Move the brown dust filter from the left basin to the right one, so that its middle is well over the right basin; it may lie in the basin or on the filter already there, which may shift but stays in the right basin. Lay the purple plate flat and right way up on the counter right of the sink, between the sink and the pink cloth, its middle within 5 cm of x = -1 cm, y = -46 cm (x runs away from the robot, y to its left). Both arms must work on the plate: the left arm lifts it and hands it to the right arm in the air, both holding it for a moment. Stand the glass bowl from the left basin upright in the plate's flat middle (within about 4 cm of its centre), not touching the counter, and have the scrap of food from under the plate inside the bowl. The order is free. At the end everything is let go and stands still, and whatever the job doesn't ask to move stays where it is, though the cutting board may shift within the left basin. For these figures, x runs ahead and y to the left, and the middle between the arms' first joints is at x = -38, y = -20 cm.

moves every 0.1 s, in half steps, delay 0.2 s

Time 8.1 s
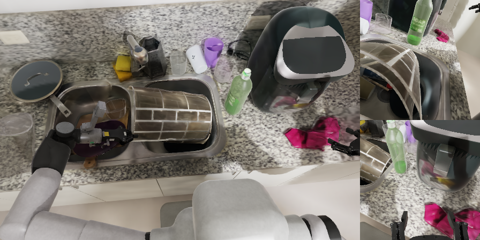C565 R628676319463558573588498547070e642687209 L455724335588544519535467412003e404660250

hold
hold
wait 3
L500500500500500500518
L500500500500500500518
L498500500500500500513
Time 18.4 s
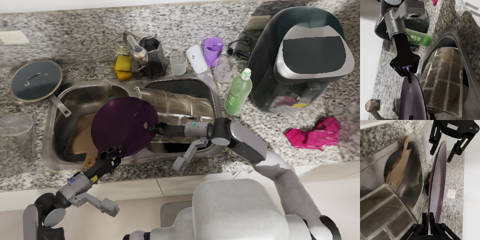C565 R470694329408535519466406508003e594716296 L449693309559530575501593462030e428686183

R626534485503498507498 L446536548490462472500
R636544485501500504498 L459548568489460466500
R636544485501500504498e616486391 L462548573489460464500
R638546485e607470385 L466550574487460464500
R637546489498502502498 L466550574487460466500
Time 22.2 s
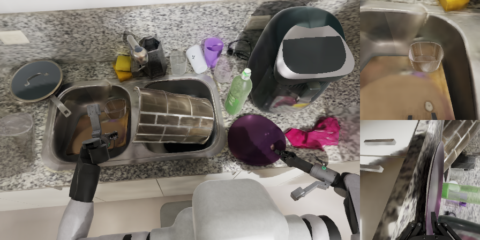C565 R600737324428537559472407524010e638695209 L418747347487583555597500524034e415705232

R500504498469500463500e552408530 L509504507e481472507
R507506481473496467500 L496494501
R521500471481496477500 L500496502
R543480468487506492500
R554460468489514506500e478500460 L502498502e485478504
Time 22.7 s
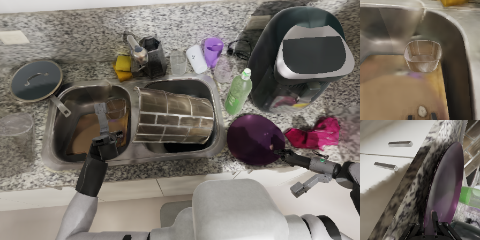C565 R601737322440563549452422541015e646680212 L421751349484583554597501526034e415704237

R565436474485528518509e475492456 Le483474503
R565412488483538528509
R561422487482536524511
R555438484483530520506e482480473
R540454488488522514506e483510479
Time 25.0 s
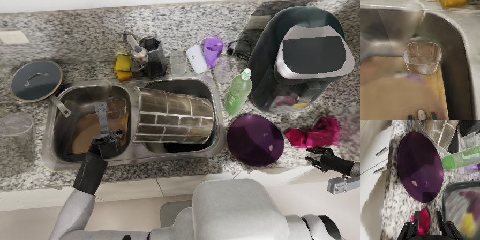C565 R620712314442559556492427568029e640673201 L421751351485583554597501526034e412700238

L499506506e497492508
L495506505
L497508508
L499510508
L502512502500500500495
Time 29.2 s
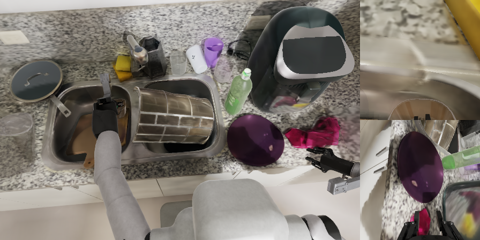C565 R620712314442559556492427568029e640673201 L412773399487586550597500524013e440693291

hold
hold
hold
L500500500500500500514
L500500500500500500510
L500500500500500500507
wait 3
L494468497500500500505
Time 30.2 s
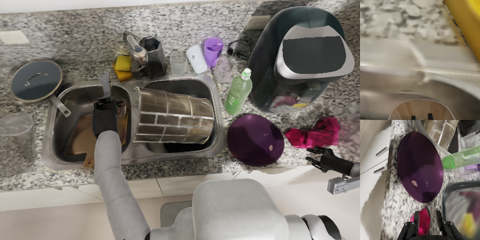C565 R620712314442559556492427568029e640673201 L412772399487586550597500524022e440693291

L487438494500498500505
L465432478503472505508
L455444463507448509505
L468466459507446507505
L473476463507450507500
L486490474504464503500
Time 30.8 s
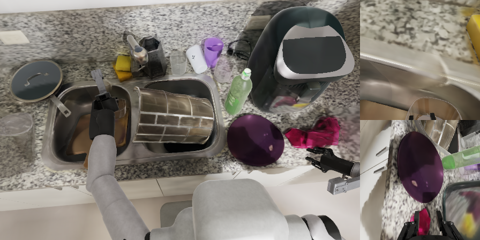C565 R620712314442559556492427568029e640673201 L404759394471583547588505547030e434696285

L496496485502476500500
L495498491502488500500
L503502496
L499504496
L496502497
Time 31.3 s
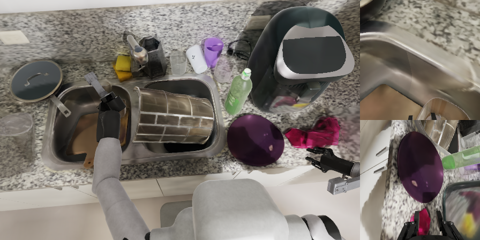C565 R620712314442559556492427568029e640673201 L401756390458581541574505567032e437701284

L496502497
L496502497
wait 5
L500520488499500496500
L501540478499500494500
L501542478499500494500
L503536482499502494500
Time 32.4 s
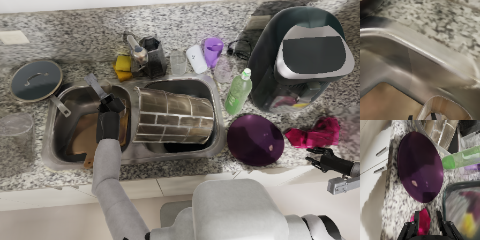C565 R620712314442559556492427568029e640673201 L401759388459582540574504567032e436702283

L501518492501500496468
L501506496500500498468
L502498500500500500480
L504498503
L504498503
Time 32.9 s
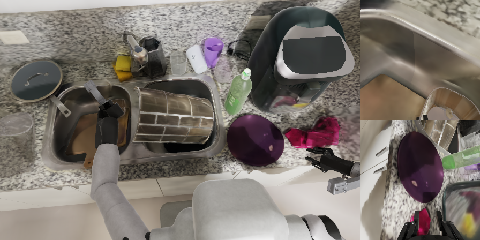C565 R620712314442559556492427568029e640673201 L401765385462583540574502567004e435704280

L504500503
L504500503
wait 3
L501476494506504499497
L500450486510506498497
L491422478517506497497
L486408472521506497497
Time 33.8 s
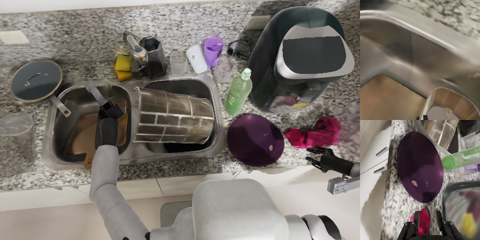C565 R620712314442559556492427568029e640673201 L402762384463583542575500566004e433705277

L484414471518506499497
L486426475514506500497
L489444482510504500497
L488458486508502499497e490504474
L491478491e498506486
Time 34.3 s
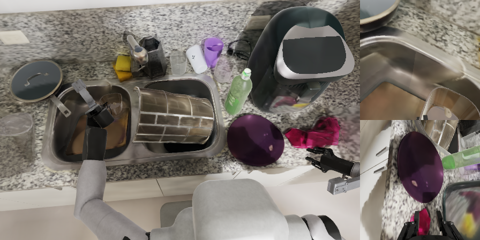C565 R620712314442559556492427568029e640673201 L401743379469577556579488560004e424706264

L493490495
L496496497
L494496499
L494496499
L496496499
L496496499
L496498499
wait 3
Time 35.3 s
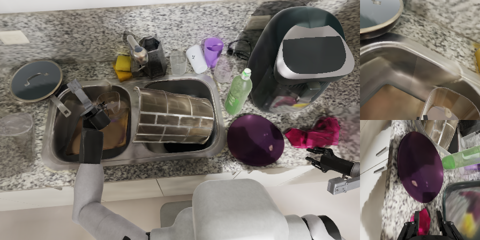C565 R620712314442559556492427568029e640673201 L400739378470575558579486559004e422706261

hold
L511468494508502501497
L522436487514506502497
L531404481519508505497
L536388475521508505497
L544380475523510506497
L546380475523510506497
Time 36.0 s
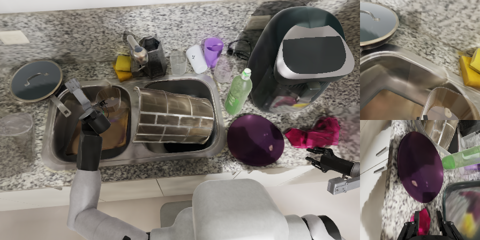C565 R620712314442559556492427568029e640673201 L405725375471568567582482554004e420706256

L563390475524514504497
L577398476522518503497
L597420477516524502497
L609436479514526502497
L620466480508530501497
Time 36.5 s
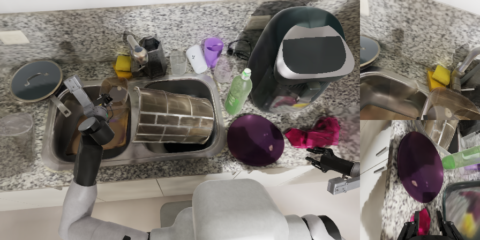C565 R620712314442559556492427568029e640673201 L419699369477554581588476541004e416704250

L630484484504532501497
L636500487502534498497e500496512
L635504489502534498497e501494516
L631508488500532502497
L635508489500532500497
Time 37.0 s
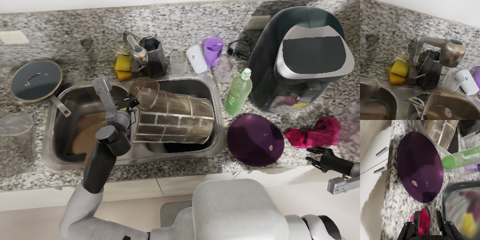C565 R620712314442559556492427568029e640673201 L453690364502548588596474512004e417704252

L636510487500532498497
L636514485500530498497
L634520483500528500497
L635524481500528500497e536516540
L633528478500526500497e540518539
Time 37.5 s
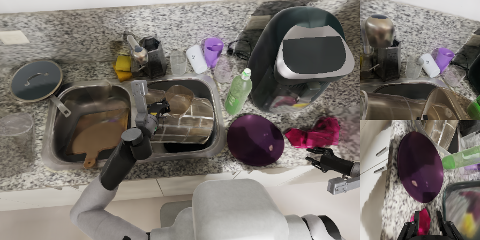C565 R620712314442559556492427568029e640673201 L486694361525548584596475486004e423708260

L631532476500524498497
L634536474498522498497
L632540474498520498497
L630542474498520498497
L632544472498520500497
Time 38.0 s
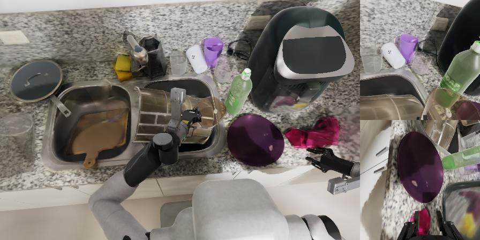C565 R620712314442559556492427568029e640673201 L518702356541548577591475467004e435713269

L630542472498520500497
L632542470498520498497
L628544471500520498497e575524512
L626546471498520500497e575522510
L601560475496512499497
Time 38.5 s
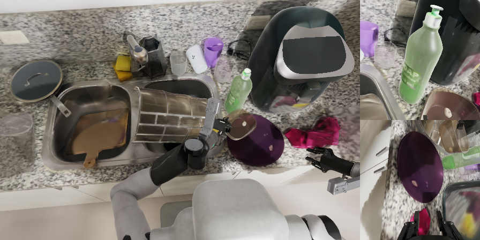C565 R620712314442559556492427568029e640673201 L549712350553548570584476452003e450719275

L577570484498506500497
L548564489
L532548491
L517522495
L509508493
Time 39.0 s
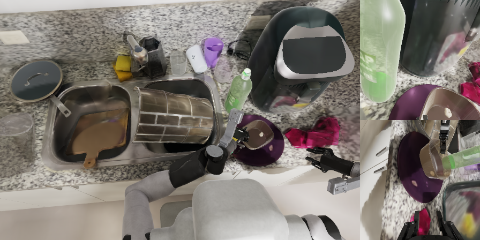C565 R620712314442559556492427568029e640673201 L568727346558549565581475447003e461723275

L507498497
L506498499
L506498499
L505498497
L505498497
L502500498
hold
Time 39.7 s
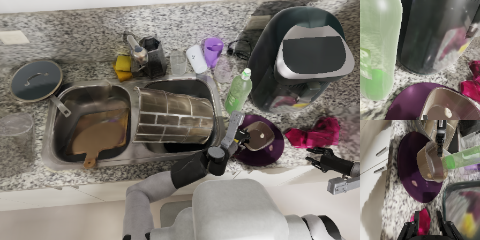C565 R620712314442559556492427568029e640673201 L569729346558549565581475446003e461723275

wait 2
L500504500
L500510502
L500514502
L497514504
L498514502
L498514502
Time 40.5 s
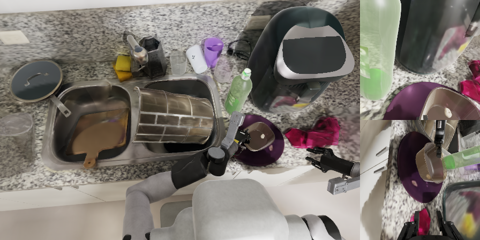C565 R620712314442559556492427568029e640673201 L570730346559548565580475446003e461723274

L498514502500500500497
L497514504
L497510504
L498508502
L496508499
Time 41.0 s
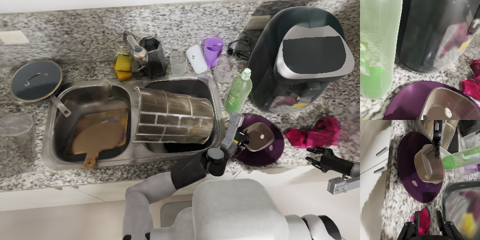C565 R620712314442559556492427568029e640673201 L570732346559548565580474446003e461723274

L500500500500500500497
hold
hold
hold
L500500500500500500521
L500500500500500500521
L500500500500500500516
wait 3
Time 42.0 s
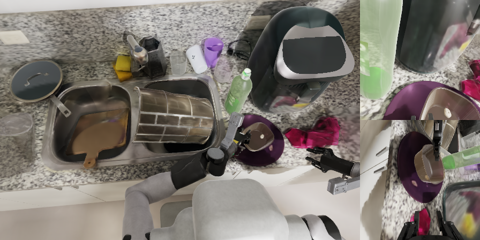C565 R620712314442559556492427568029e640673201 L570732346559547565580474446023e461723274

hold
L495474495
L490448488
L479418479502502500500
L474408470502504498500
L468412469502506498509
L465428468502506498509
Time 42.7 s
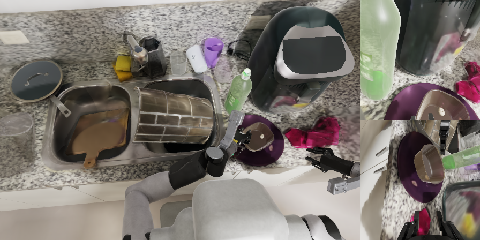C565 R620712314442559556492427568029e640673201 L568724343559549564580474446023e461723275

L471444477502504498507e495504493
L478460482e501504496
L489480490
L498490498
hold
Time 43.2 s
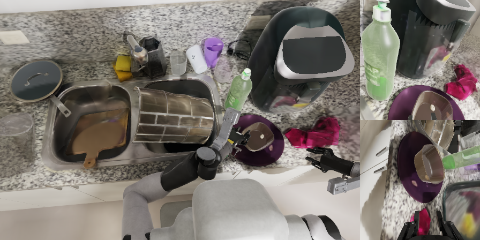C565 R620712314442559556492427568029e640673201 L561708336562548562577474442033e459723274

hold
hold
hold
hold
hold
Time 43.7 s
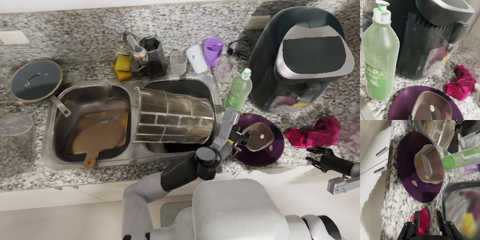C565 R620712314442559556492427568030e640673201 L561707336562548562577474442033e459723274

hold
hold
hold
hold
hold
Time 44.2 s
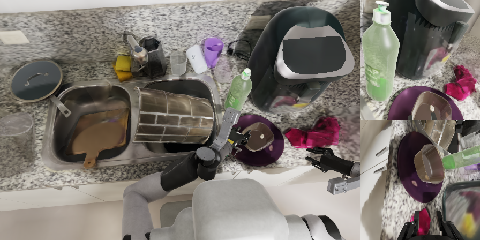C565 R620712314442559556492427568030e640673201 L561707336562548562577474442033e459723274

hold
hold
hold
hold
hold
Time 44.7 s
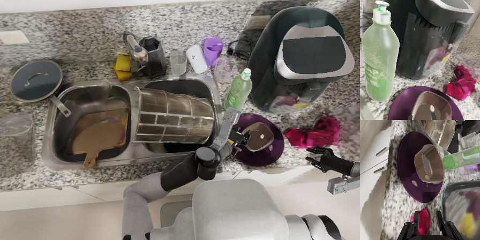C565 R620712314442559556492427568030e640673201 L561707336562548562577474442033e459723274

done
